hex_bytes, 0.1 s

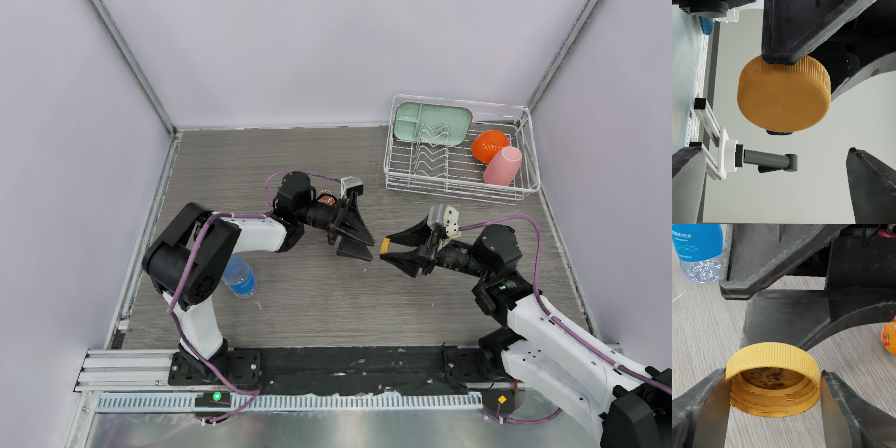R 93 641 315, -95 1 31, 31 2 95, 39. L 52 650 324, 94 1 -34, 2 -100 3, 61. Camera 852, -2 87 50, 100 2 0

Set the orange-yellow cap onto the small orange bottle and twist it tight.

800800800800800800AE48047FE81B7F780980849F
